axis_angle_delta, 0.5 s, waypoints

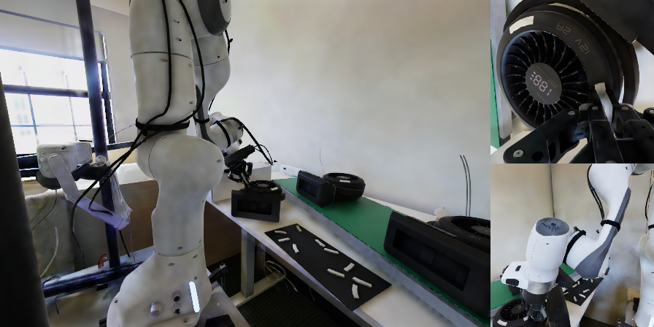R 368 325 110, 46 -7 -89, -88 12 -46, 11. Camera -75 -438 381, 48 85 -20, 87 -49 1

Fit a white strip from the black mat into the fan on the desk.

position: 0.1 -0.6 -1.1; rotation: 0.32 0.49 -0.81 1.6; gripper: 0.0
